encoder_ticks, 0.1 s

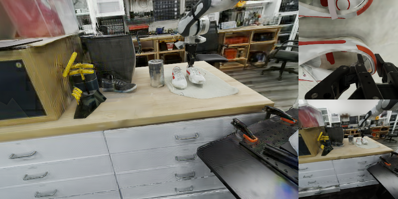R joints -7 54 -2 -69 0 123 105, 754 -107 61, 0 0 -100, 91 -40 0, 23. Camera -101 562 388, 82 -33 -47, -41 -91 -7
1968,2661,2030,1264,2050,3450,3240,23

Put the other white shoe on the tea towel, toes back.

1967,2655,2030,1256,2051,3448,3237,0
